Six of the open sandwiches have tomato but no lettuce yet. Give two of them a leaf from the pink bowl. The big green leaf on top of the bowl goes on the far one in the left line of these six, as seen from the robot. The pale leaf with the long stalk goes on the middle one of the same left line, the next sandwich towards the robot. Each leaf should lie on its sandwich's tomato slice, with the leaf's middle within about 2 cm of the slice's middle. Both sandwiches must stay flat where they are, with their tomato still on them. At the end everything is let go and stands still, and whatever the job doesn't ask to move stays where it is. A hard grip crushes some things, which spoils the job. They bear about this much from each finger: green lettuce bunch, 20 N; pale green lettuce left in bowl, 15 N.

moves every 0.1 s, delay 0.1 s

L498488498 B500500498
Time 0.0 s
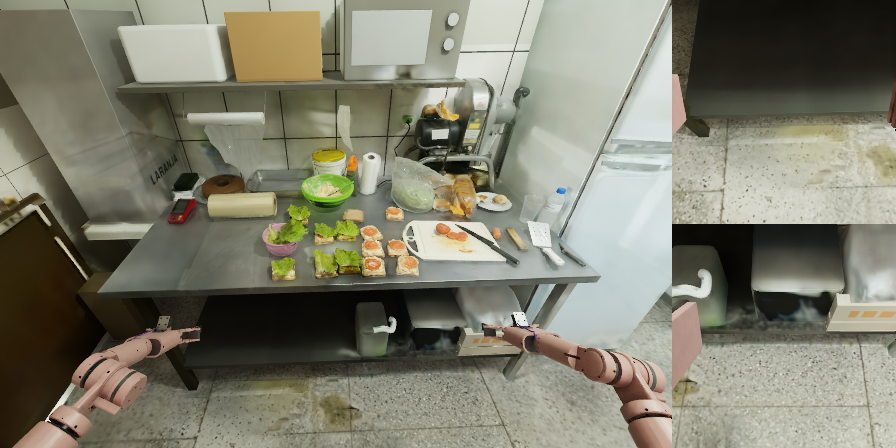C535 R614684381501568573600498501081e616627254 L387685380500569573600500500081e382626254 E500536

L495476495499500500500
L493462494498500500500
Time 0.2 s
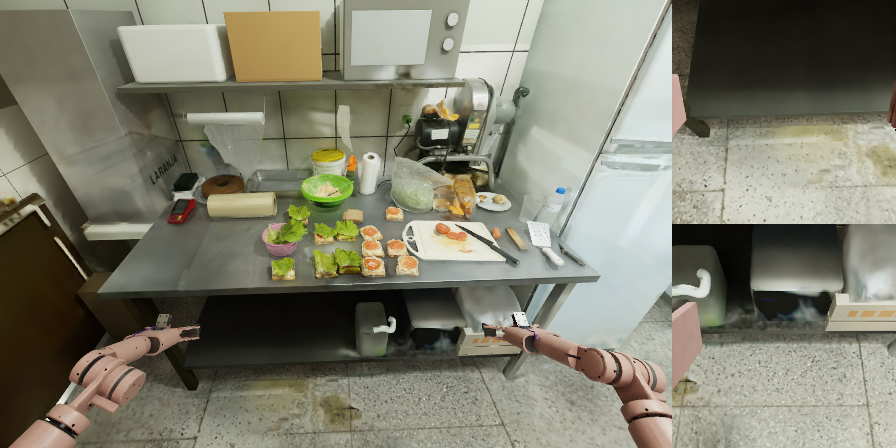C535 R614684381501568573600498501081e616627254 L387681380500569572600500500081e381626254 E500536

L491453492498500499500
L492447492498500499500
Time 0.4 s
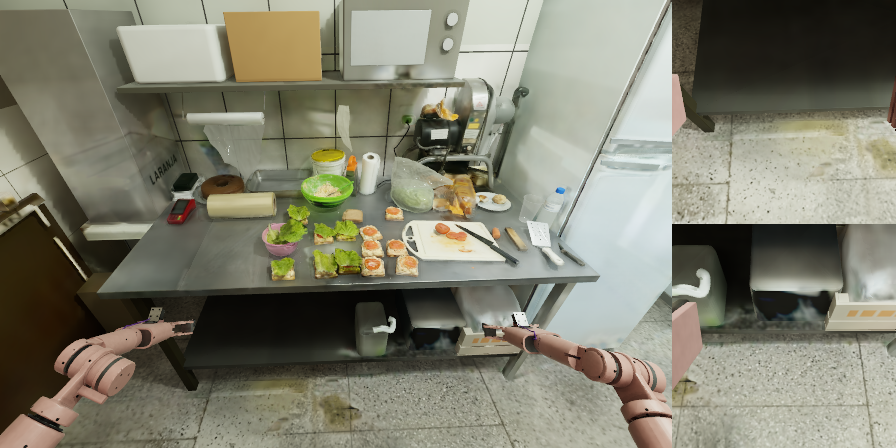C535 R614684381501568573600498501081e616627254 L385673378500571570600500500081e378626255 E500536

L491445491498500500500
L493446493499501500500
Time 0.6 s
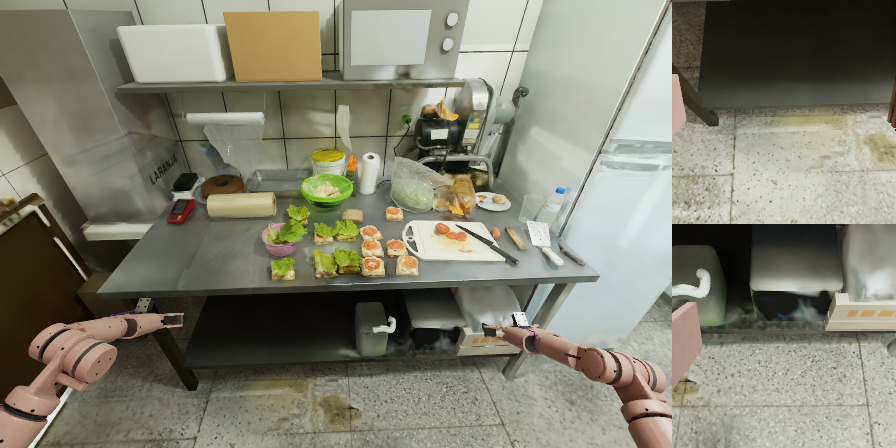C535 R614684381501568573600498501081e616627254 L383662376500573568600500500081e374625258 E500536

L493449493498501500500
L494459496
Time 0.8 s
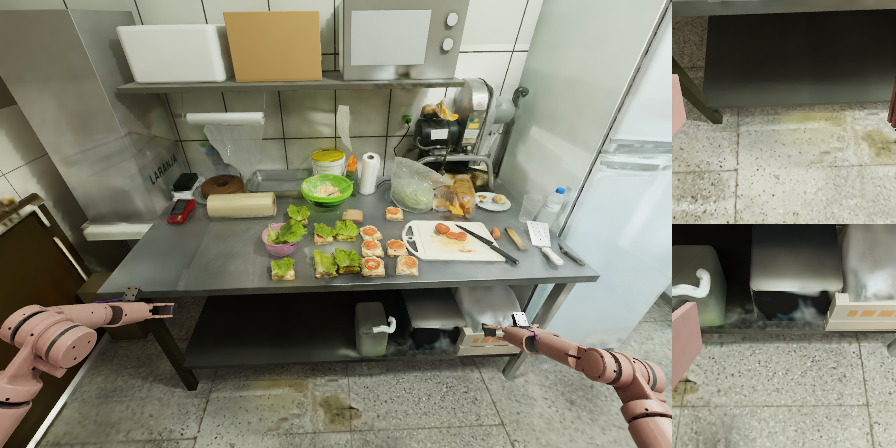C535 R614684381501568573600498501081e616627254 L382651374500574567600501499081e371623263 E500536

L495467498
L497483498
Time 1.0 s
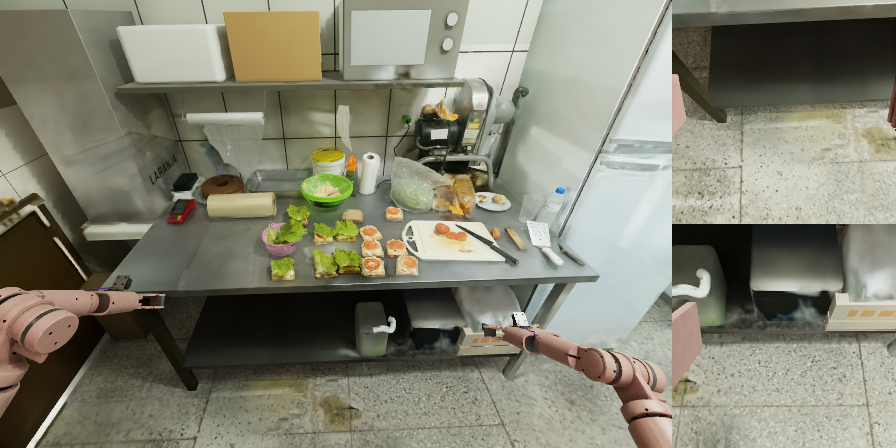C535 R614684381501568573600498501081e616627254 L380643373500575566600501499081e369621268 E500536

L499495500
hold
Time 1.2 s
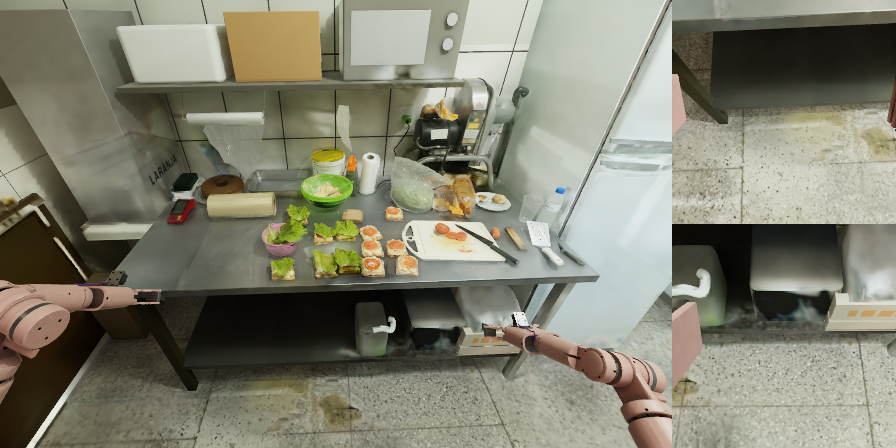C535 R614684381501568573600498501081e616627254 L380640373500575567600501499081e368621270 E500536

hold
B505499495
B509498489
B514497485
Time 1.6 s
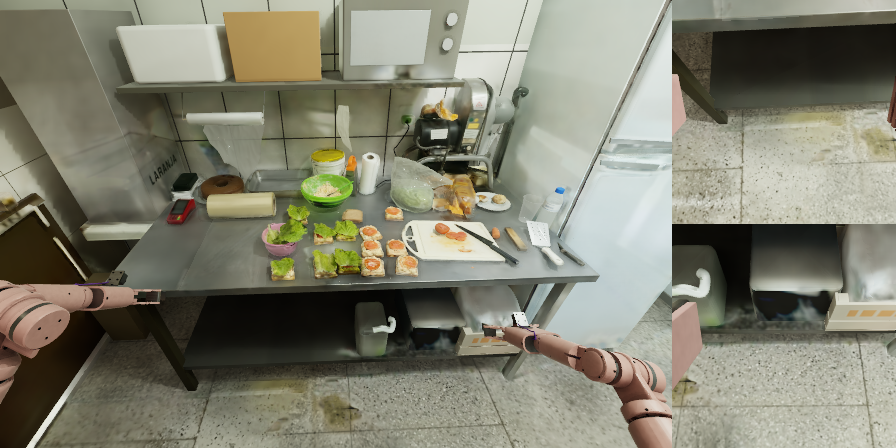C535 R615684381501568573600498500081e616627254 L380640373500574567600501499081e368621270 E500536

B517496481
B518496480
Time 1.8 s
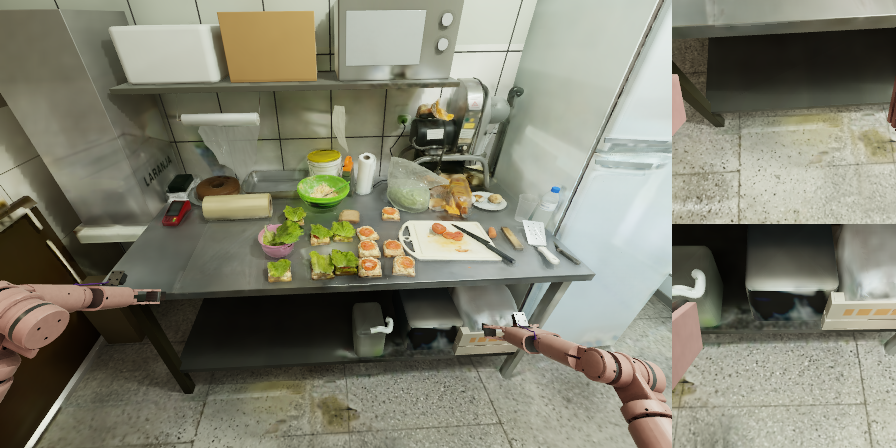C536 R617686380502568573600498500081e618629253 L383643373501574567600501499081e370623270 E500536

B519496480
B519496480
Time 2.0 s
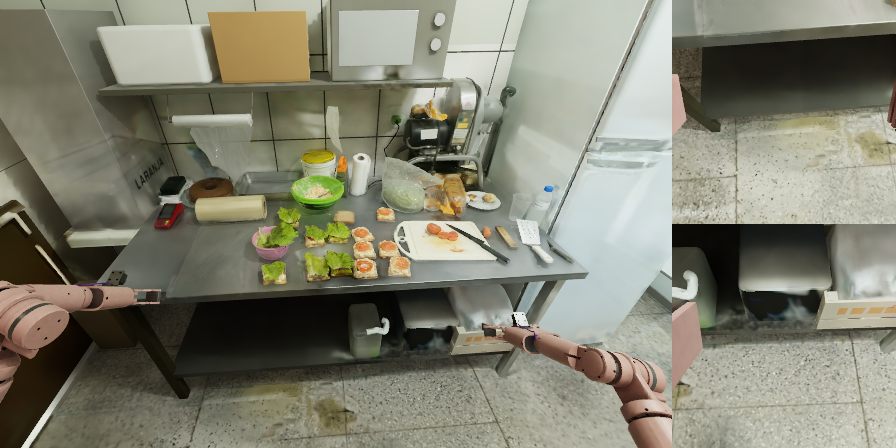C536 R616687380501568573600498501081e618630253 L382643370500574567600500500081e370624267 E500536

B519496480
B519495480
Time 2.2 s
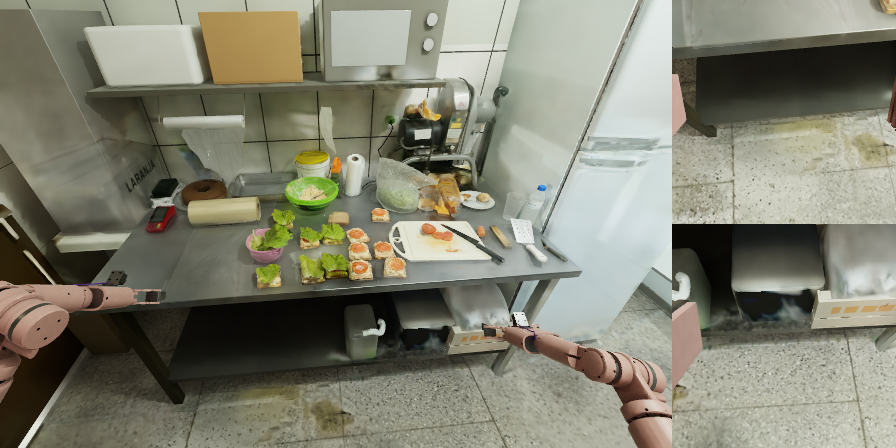C535 R616683382502568573600498500081e617626255 L382639375501574567600500499081e369620272 E500536

B519495479
B519495479
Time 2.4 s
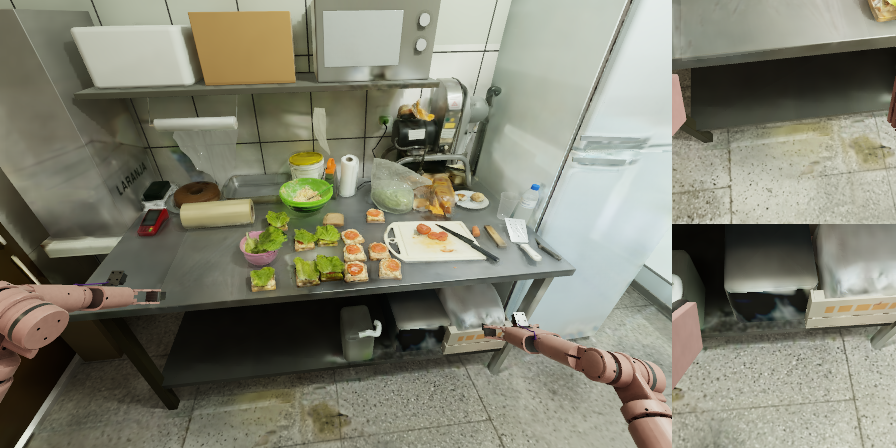C536 R620684381502568573600498500081e620627254 L386640375501574567600500498081e373621272 E500536

B519496480
B518496480
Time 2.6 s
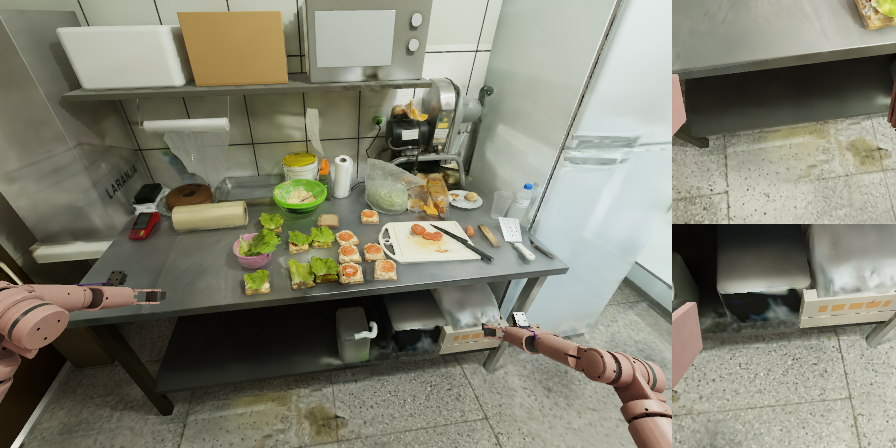C535 R620683383502568573600498500081e620626257 L385639376501574567600500499081e373620273 E500536

B518496480
B518496480
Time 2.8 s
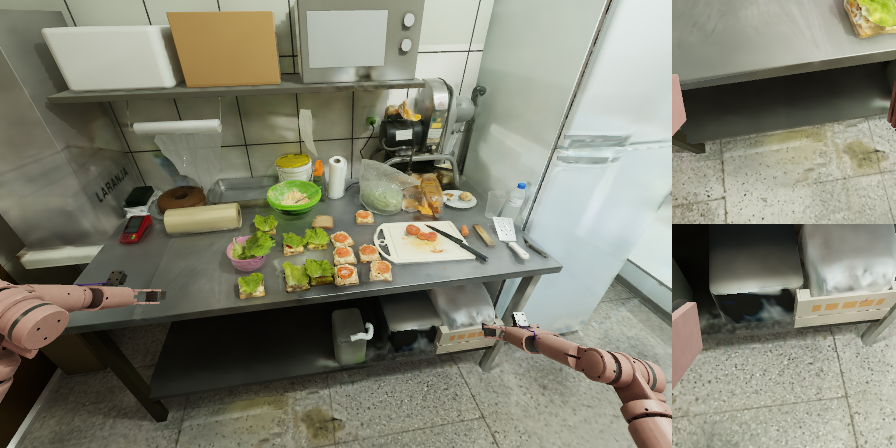C536 R619687378502568573600498500081e620630252 L385644372501574567600500498081e372625269 E500536

B519496480
B519496480
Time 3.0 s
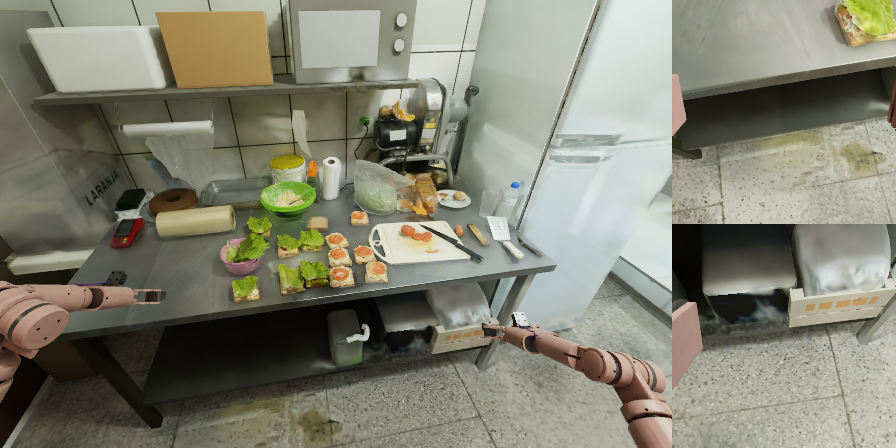C535 R616683382501568573600498501081e618626256 L382640373500574567600500500081e370620269 E500536

B519496479
B519496479
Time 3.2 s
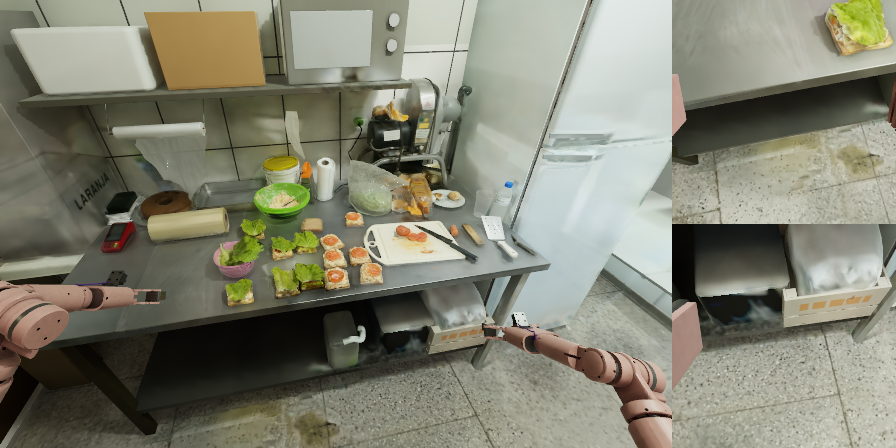C536 R619685382500568573600498502081e622628255 L385641371499574567600500500081e374622268 E500536

B519496479
B519496480
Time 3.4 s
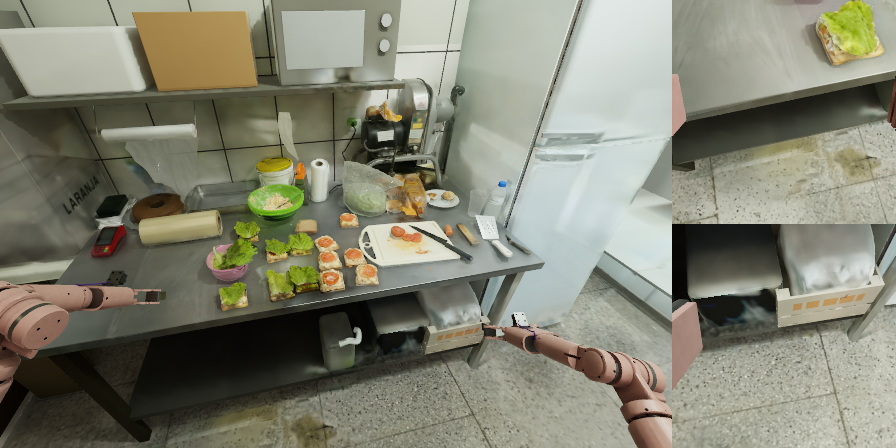C535 R614684384502568573600498500081e615627257 L380640377501574567600500498081e367621274 E500536

B519496480
B519496480
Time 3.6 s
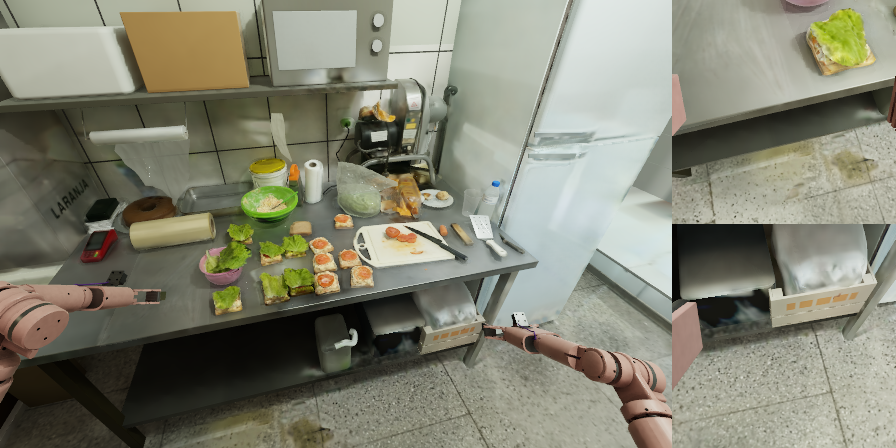C535 R614686386502568573600498499081e614630260 L380643381501574567600500498081e366624278 E500536

B518496480
B518496480
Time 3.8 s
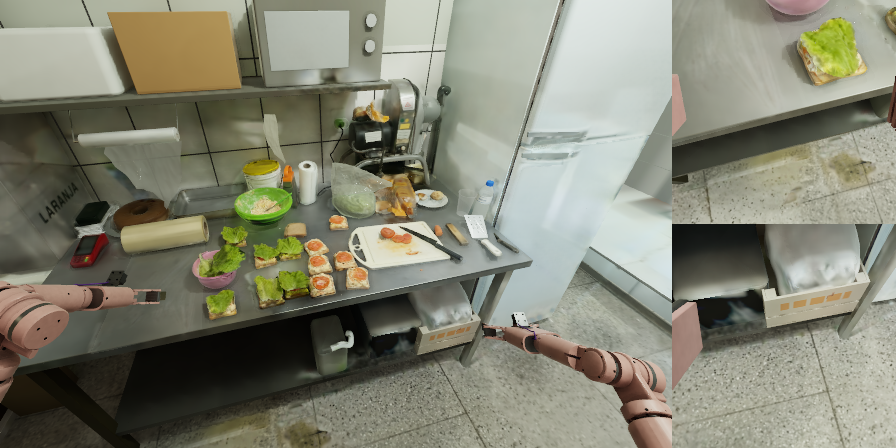C535 R617685382501568573600498501081e620628255 L383641372500574567600500500081e372622269 E500536

B518496479
B519496479
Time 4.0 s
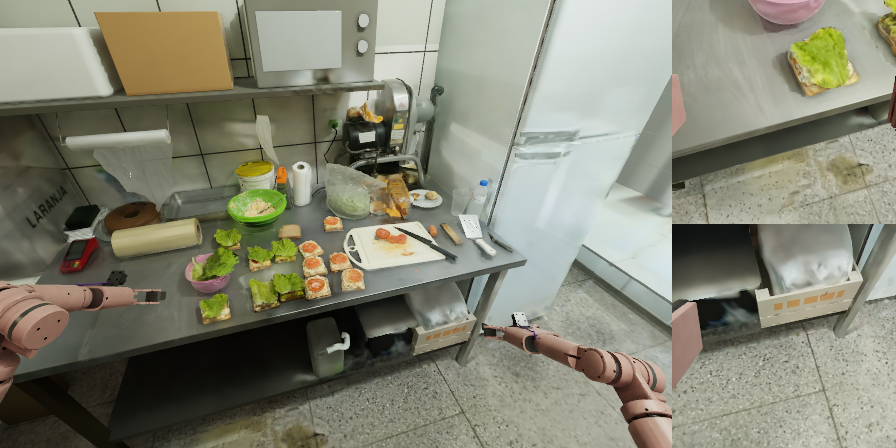C535 R615683381501568573600498501081e616626255 L381640374500574567600500499081e368620271 E500536

B519496479
B519496480
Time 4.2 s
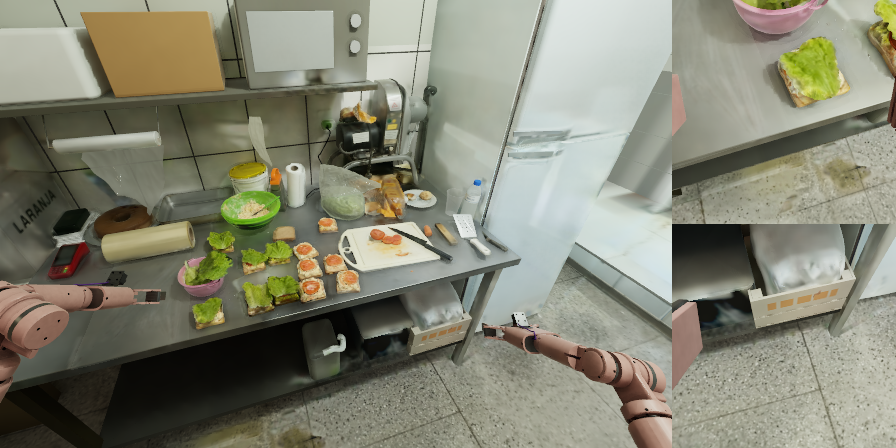C536 R616686381501568573600498501081e618629254 L382643372500574567600500499081e370623269 E500536

B519496480
B519496480
